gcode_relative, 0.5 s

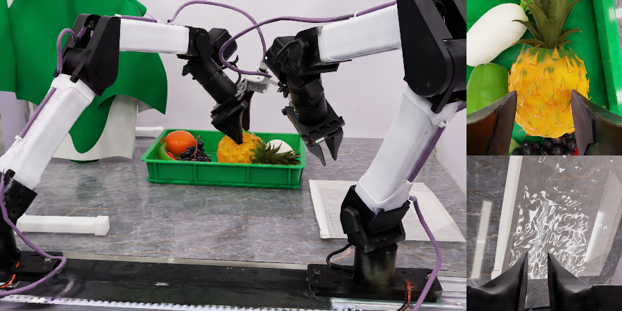R 235 -243 138, 59 -20 -78, 24 -88 41, 19. L 433 -71 117, 7 -66 -75, -93 22 -29, 51. Camera -733 -149 489, 93 8 -35, 9 -100 0

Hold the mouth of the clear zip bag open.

T1 G91 G1 X22.9 Y34.3 Z-71.1 A-17.5 B-5.2 C1.4 S25.9
T2 G91 G1 X1.1 Y0.3 Z-1.5 A0.0 B0.0 C0.0 S50.7
